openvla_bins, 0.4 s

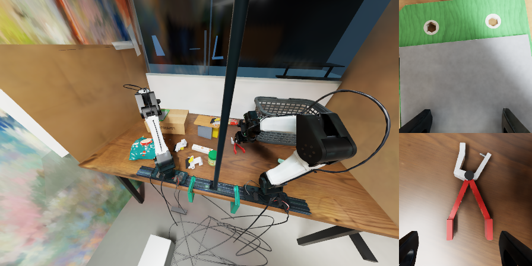R 273 52 749, -6 37 93, 99 -7 9, 71. L -365 -166 978, 10 35 93, 98 14 -16, 61. Camera 621, 0 -78 -63

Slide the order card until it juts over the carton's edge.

119 99 106 141 124 130 161 133 131 126 128 124 126 140
